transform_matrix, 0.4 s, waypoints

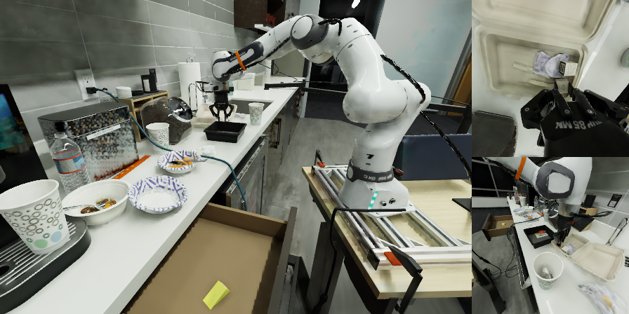R 491 -554 36, -1 0 -100, -100 3 1, 30. Camera 426 613 377, -1 -90 -43, -100 1 0
matrix: -0.035 -0.999 -0.005 0.491 -0.999 0.035 0.000 -0.554 0.000 0.005 -1.000 0.036; gripper: 0.030

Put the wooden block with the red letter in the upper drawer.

matrix: -0.033 -0.999 -0.004 0.492 -0.999 0.033 0.001 -0.541 -0.001 0.004 -1.000 0.102; gripper: 0.000
